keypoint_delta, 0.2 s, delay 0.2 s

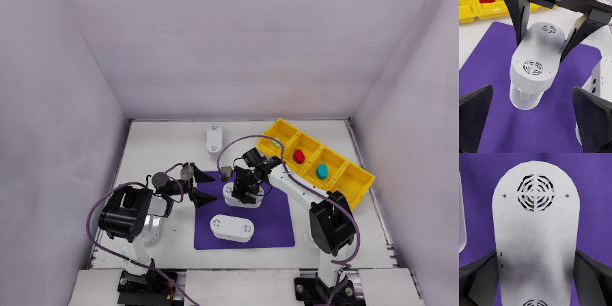R 47 903 403, -51 86 4, 10 1 100, 70. L -74 866 406, 99 -2 15, 14 -20 -97, 86. Camera 989, -1 84 55, 100 1 0

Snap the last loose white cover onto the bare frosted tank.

R501526497515505527507510447 L500500500501499495499501504
